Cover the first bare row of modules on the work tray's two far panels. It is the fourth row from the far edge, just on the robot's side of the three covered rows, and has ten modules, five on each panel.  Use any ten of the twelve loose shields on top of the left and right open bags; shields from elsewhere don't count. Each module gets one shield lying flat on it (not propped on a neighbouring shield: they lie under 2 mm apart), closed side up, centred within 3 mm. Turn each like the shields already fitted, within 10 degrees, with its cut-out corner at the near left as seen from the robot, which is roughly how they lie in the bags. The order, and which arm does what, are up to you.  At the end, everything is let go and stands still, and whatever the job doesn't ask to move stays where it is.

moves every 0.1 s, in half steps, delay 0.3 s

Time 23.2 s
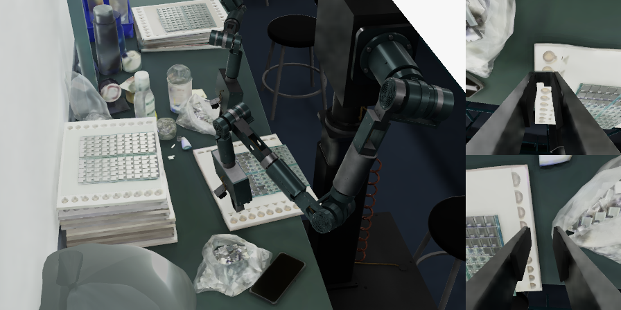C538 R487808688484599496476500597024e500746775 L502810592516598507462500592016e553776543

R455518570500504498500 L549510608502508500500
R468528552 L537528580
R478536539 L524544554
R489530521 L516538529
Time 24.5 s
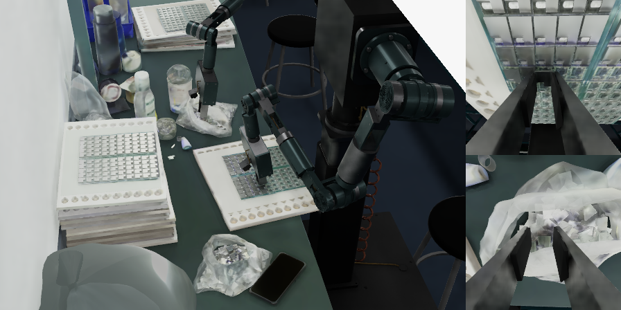C538 R471817712487599497480501598024e507740796 L519820629516598506471499596016e557780564

hold
hold
R500500500500500500487 L500500498498500498514
R500500500500500500487 L500500500500500498508
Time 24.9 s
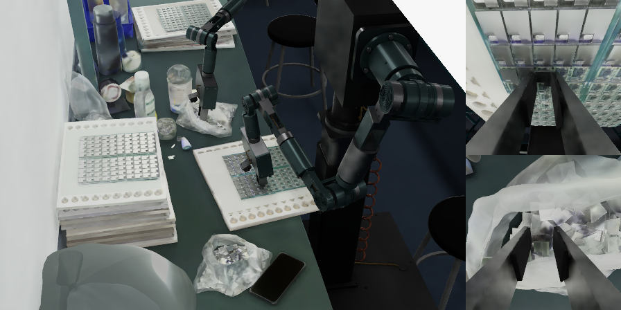C538 R471820713487599497480500598024e508742796 L519821629517598505471500596016e557780564

R502502500500500500494
R502502500500500500495
R500500500500500500495
R500500500500500500495
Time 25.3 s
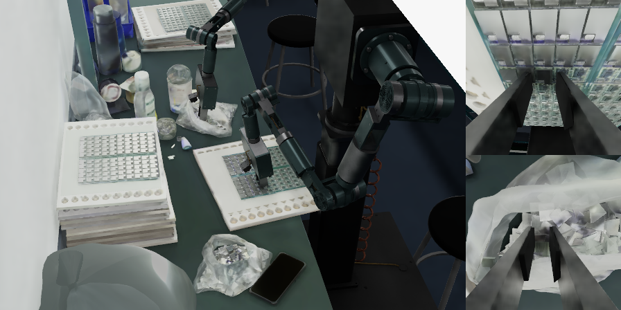C538 R470820713486599497480500598016e508742796 L519821629517598505471500596025e557780565

R500500500500500500505
R494490499 L500480500
R490482497498500502500 L500458500
R491456493 L491444468500500502500
R493434491 L481438435
R517448452500498502500 L469464394497494508500
